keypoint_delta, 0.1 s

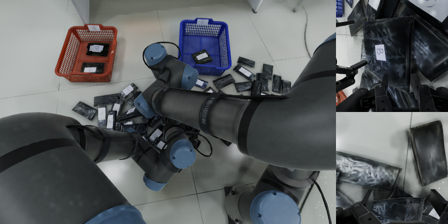R 30 723 405, 24 97 1, 94 -23 25, 88. L 0 720 278, -15 74 65, 16 67 -73, 40. Camera 753, 0 91 41, 100 0 0

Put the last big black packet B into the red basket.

R500500500500500501500500501 L499497508499496504501502498
